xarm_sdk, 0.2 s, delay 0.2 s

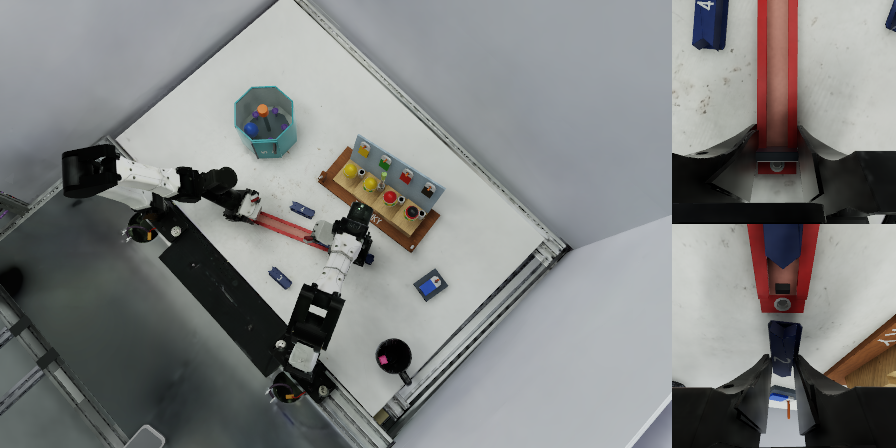R 329 -202 44, 1 -2 -100, 91 41 0, 20. L 194 100 19, 31 -70 -64, -91 -41 0, 40. Camera 116 -321 1487, 15 16 -98, 72 -70 0
right.set_servo_cartesian([329.4, -201.9, 43.8, 179.8, 1.0, 114.3])
right.set_gripper_position(194)
left.set_servo_cartesian([193.5, 99.9, 19.5, 179.6, -50.0, -65.6])
left.set_gripper_position(380)

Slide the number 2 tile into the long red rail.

right.set_servo_cartesian([326.1, -197.9, 31.2, 182.2, 0.3, 113.8])
right.set_gripper_position(0)
left.set_servo_cartesian([193.5, 100.1, 19.5, 179.5, -50.0, -65.4])
left.set_gripper_position(0)
